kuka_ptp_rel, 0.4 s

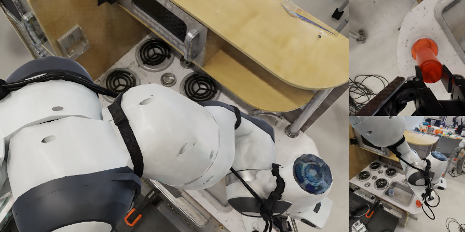R joints -17 48 -15 -103 20 150 -13, 542 -339 136, 0 0 -100, 53 85 0, 31. Camera 267 -284 1062, 29 29 -91, 71 -71 0

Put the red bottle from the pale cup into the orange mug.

PTP_REL {A1 -0.49, A2 3.16, A3 0.75, A4 2.72, A5 0.91, A6 1.15, A7 -0.60}
GRIP(0.0)
